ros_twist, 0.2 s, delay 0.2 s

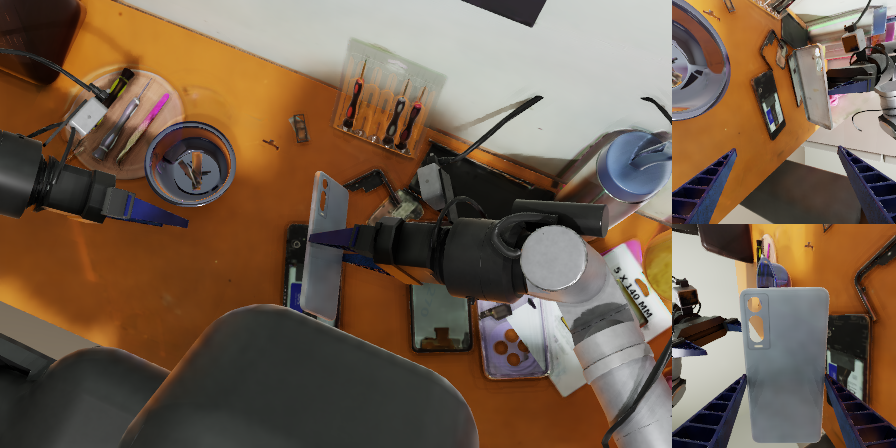R 286 50 114, -12 87 -47, 6 -47 -88, 80. L 234 239 148, 23 -85 -48, 0 -49 87, 102. Camera 119 -25 1105, 19 8 -98, 39 -92 0

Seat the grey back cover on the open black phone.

right_twist: {linear: {x: -0.040, y: -0.030, z: -0.052}, angular: {x: -0.90, y: -0.29, z: 0.15}}
right_gripper: {position: 0.062}
left_twist: {linear: {x: -0.003, y: 0.004, z: 0.005}, angular: {x: 0.02, y: -0.02, z: 0.04}}
left_gripper: {position: 0.103}
